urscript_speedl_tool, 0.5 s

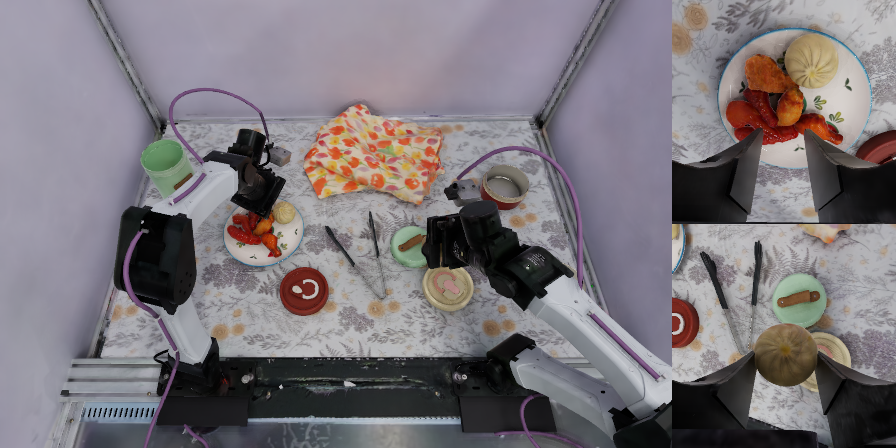R 196 755 404, -29 64 71, 95 13 27, 58. L -198 841 552, 12 92 38, 88 8 -47, 42. Camera 937, -1 86 52, 100 2 0

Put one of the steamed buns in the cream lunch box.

speedl(in_tool([-0.043, 0.111, -0.036, -0.01, -0.09, -0.08]), a=5) # right
rq_move(90) # right
speedl(in_tool([0.000, 0.000, 0.000, 0.00, -0.01, 0.00]), a=5) # left
rq_move(128) # left
